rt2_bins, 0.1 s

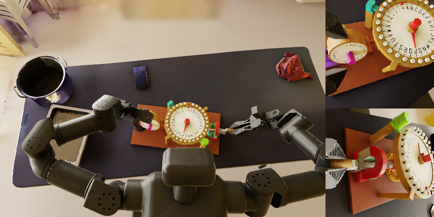R 359 -296 76, -7 72 -69, 97 -12 -22, 17. L 371 164 185, 13 -31 -94, -89 37 -25, 59. Camera -47 52 1351, 39 2 -92, 1 -100 -2

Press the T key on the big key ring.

0 131 128 126 128 128 128 224 132 149 128 124 116 117 113
